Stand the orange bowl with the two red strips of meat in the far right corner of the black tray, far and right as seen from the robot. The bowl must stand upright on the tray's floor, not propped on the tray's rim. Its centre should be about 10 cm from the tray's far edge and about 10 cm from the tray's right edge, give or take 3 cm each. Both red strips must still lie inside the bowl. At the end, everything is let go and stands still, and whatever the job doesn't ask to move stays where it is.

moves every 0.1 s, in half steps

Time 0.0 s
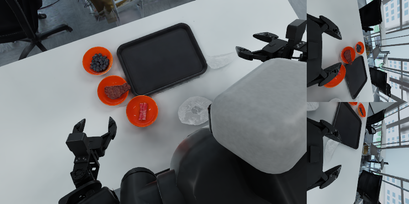C579 R591674352453559566582501557093e620663237 L443672271492559580600502508092e496634151

L518516495496494490495
L536532491493490482495
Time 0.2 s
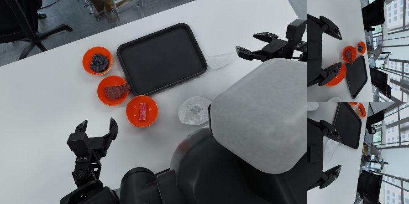C579 R591674352453559566582501557093e620663237 L445675270492561579599498511090e497634152

L546534493493490478483e504492496
L546534495493488478486e500490492
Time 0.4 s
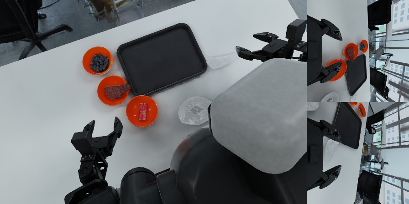C579 R591674352453559566582501557093e620663237 L450678270494564577598490516082e497634152

L544542489491490480478
L546540491493490478484
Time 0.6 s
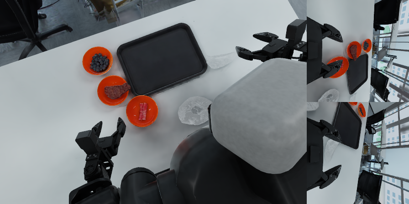C579 R591674352453559566582501557093e620663237 L455683268496567574596483520070e499635152

L544542495493488478478
L536538499493488480484e496504504
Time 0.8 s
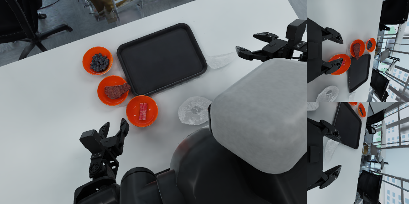C579 R591674352453559566582501557093e620663237 L459687268498569573594476525057e500636153

L524524501496494486490e480490491
L512526496494496490492
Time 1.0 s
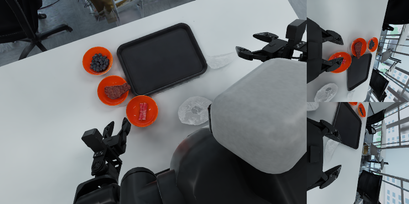C579 R591674352453559566582501557093e620663237 L461689268500570571592472527051e498636153

L514528498494494490495
L512522504498494490500e484496495
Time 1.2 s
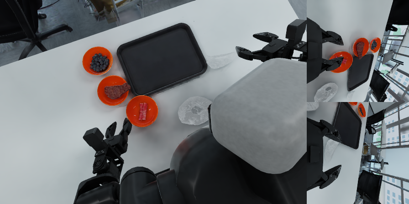C579 R591674352453559566582501557093e620663237 L463692268501571571590469530048e498637154

L512520502498494492500e476486489
L506518494496498496500
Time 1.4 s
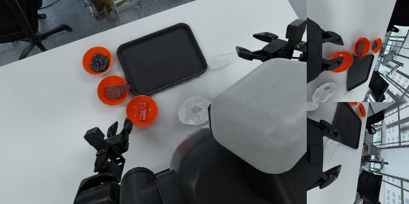C579 R591674352453559566582501557093e620663237 L463694268501571570589468532047e496636153

L506512498
L502512502e470484489
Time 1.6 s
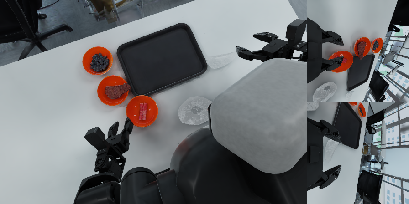C579 R591674352453559566582501557093e620663237 L464694269501571570589467532047e495635152

L502512502498500498500e462478485
L504516496
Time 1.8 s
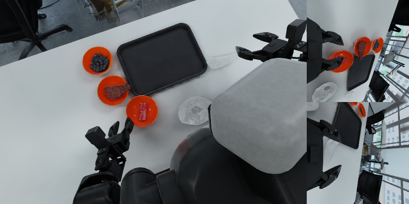C579 R591674352453559566582501557093e620663237 L464696269502572569589467532047e492633151

L500514500
L502512502500498498500e472482491
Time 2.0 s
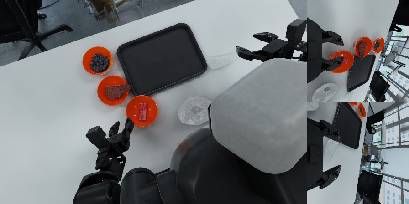C579 R591674352453559566582501557093e620663237 L464696269502572570589466532047e490633151

L502508502e466476487
L504510494
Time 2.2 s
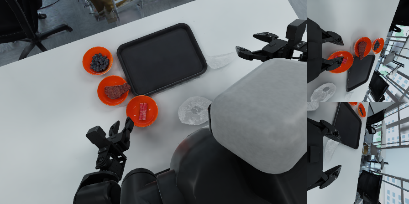C579 R591674352453559566582501557093e620663237 L464697269502572570588466532047e487631150

L502504496
hold
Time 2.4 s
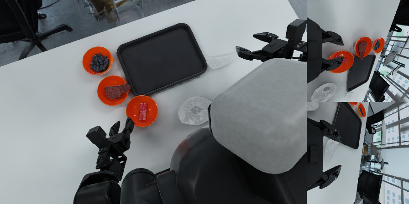C579 R591674352453559566582501557093e620663237 L465697269502572569588466532047e487631149

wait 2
L500518508
L501536520
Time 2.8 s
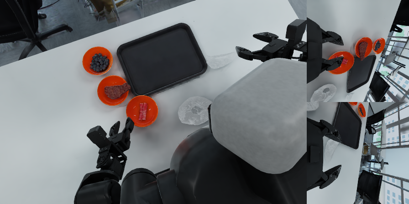C579 R591674352453559566582501557093e620663237 L464700270502572569588466533047e486632150

L507538526
L509532524e474516513
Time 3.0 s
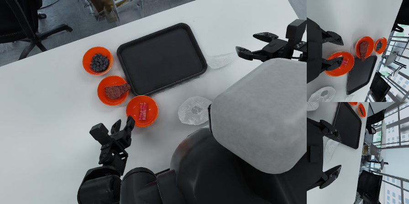C579 R591674352453559566582501557093e620663237 L465704272502572569588466533047e485634152

L505518516e474504507
L506518510
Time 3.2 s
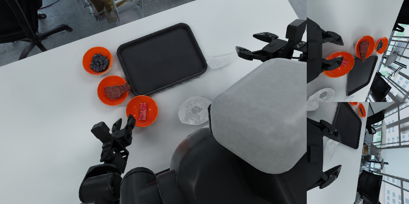C579 R591674352453559566582501557093e620663237 L465706273502572569588466533047e483634152

L504516514
L504516512
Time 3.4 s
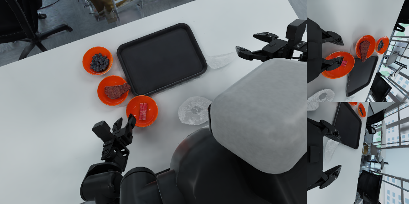C579 R591674352453559566582501557093e620663237 L465708274502572569588466533047e482636153

L502512512
L502510510
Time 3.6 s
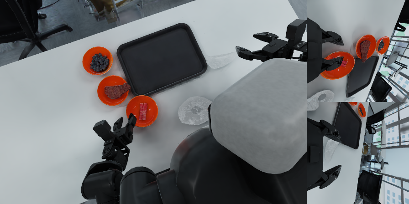C579 R591674352453559566582501557093e620663237 L466709275502572569588466533047e482637154

L502508510
L502508508
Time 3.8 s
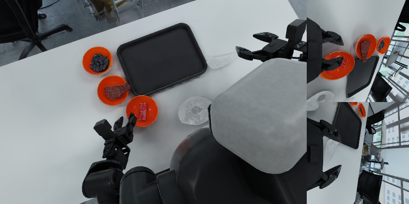C579 R591674352453559566582501557093e620663237 L466710276502572569588466533047e482637154

L500508508500500500460e488502504
L500508508500500500460e486502506
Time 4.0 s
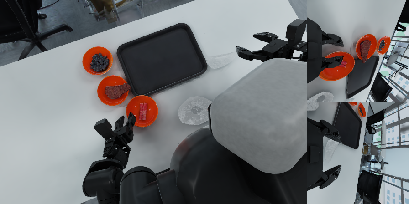C579 R591674352453559566582501557093e620663237 L466711276502572569588466533027e481637155

L502506506500502500463
L502502504500502500482
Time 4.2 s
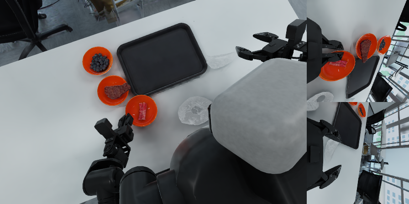C579 R591674352453559566582501557093e620663237 L466711277503572569588466532005e480638155

L498500502500500500495
hold
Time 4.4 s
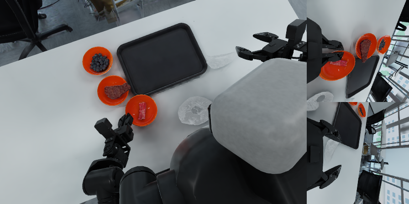C579 R591674352453559566582501557093e620663237 L466711277503572569588466532005e480638155

hold
L498484500
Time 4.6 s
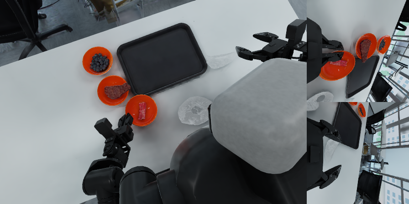C579 R591674352453559566582501557093e620663237 L466711277503572569588466532005e480638155

L498464500
L500440504
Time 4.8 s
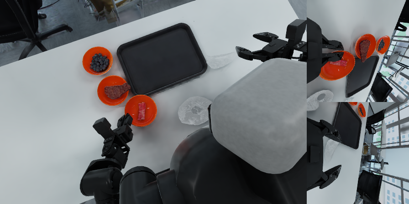C579 R591674352453559566582501557093e620663237 L466707276503573568588466533005e480637155

L500428506
L498424504
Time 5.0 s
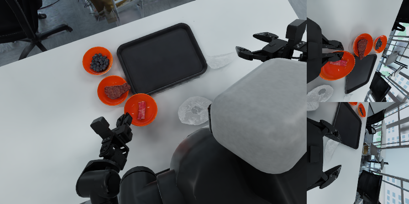C579 R591674352453559566582501557093e620663237 L466700276503573568588465533005e479637155

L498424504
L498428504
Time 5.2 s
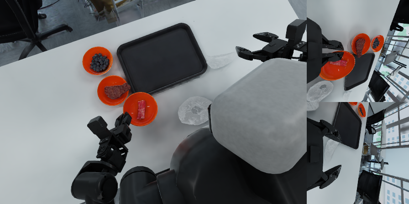C579 R591674352453559566582501557093e620663237 L466693276503573568588465533004e478636154

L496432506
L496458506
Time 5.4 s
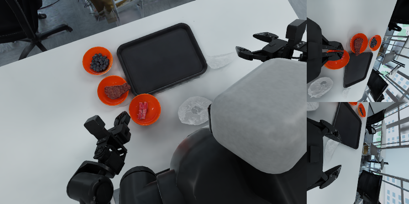C579 R591674352453559566582501557093e620663237 L466688276503573569588465533000e477636155

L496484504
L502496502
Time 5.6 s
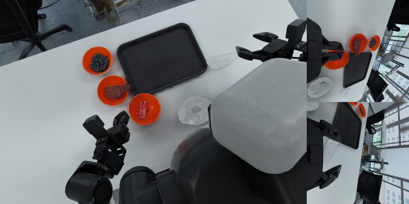C579 R591674352453559566582501557093e620663237 L466687276503573569588466533000e477636155

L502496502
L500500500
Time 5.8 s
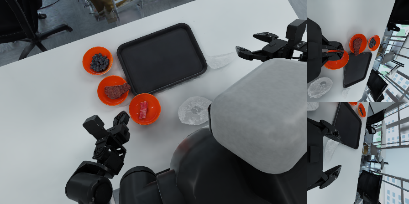C579 R591674352453559566582501557093e620663237 L465687276503573569588466533000e477636155

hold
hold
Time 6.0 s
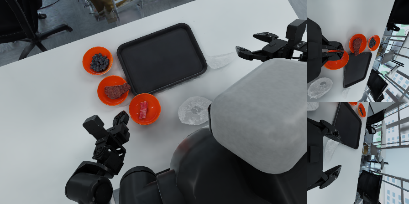C579 R591674352453559566582501557093e620663237 L465687276502572569588466533000e477636155

hold
L506520488500500500540
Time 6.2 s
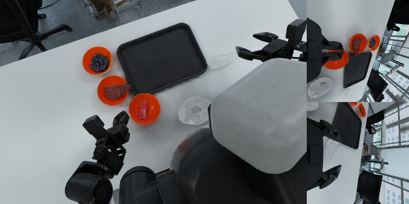C579 R591674352453559566582501557093e620663237 L465688276502572569588466532003e478635154

L509538478500500500540
L519548479500500496539
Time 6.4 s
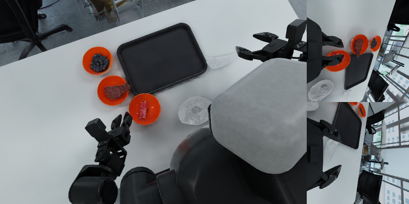C579 R591674352453559566582501557093e620663237 L466692274502572569589467532032e481634152

L519552483500500498520
L516554497498500498509e496492496
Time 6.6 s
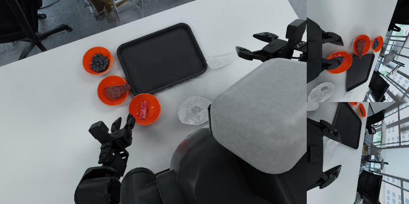C579 R591674352453559566582501557093e620663237 L467697273502572569589467532044e483633151

L518550509e482506507
L511542516
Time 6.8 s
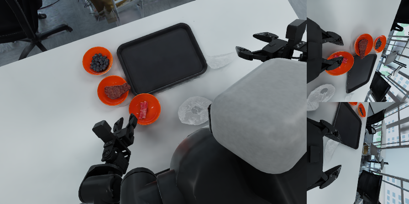C579 R591674352453559566582501557093e620663237 L468702274502573569588467533046e482634152

L509534520
L503518516
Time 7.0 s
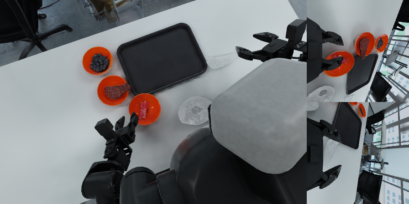C579 R591674352453559566582501557093e620663237 L469705276503573569588466532046e481636153

L504516512
L502518512
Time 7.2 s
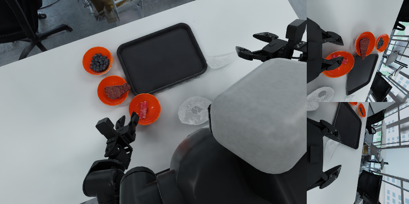C579 R591674352453559566582501557093e620663237 L469707276502573569588466532046e481637154

L504516512
L502512512
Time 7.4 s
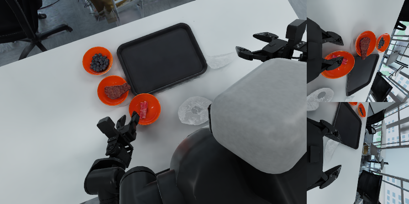C579 R591674352453559566582501557093e620663237 L469708277503573569588466532046e481638155

L500510510
L500510508
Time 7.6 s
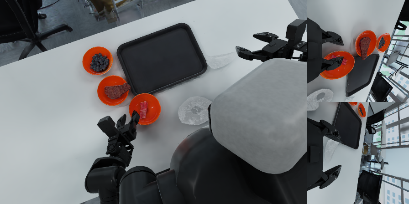C579 R591674352453559566582501557093e620663237 L469709278503573569588466532046e481639156

L500508508
L500508508500500500460
